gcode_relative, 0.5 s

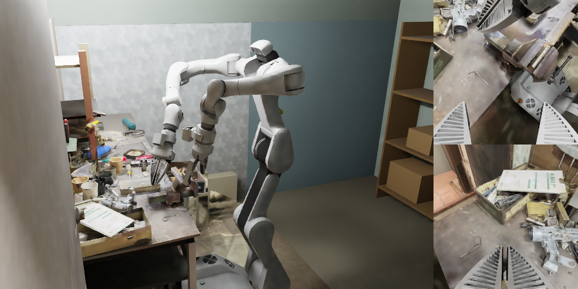R 446 175 126, 43 50 -75, 77 -64 1, 6. L 296 277 171, 17 -20 -97, -77 -64 -1, 119. Base. Camera 737 1708 863, -33 -88 -34, -94 35 0

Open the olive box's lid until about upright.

T1 G91 G1 X7.2 Y-62.9 Z0.0 A4.7 B-3.6 C-1.1 S0.0
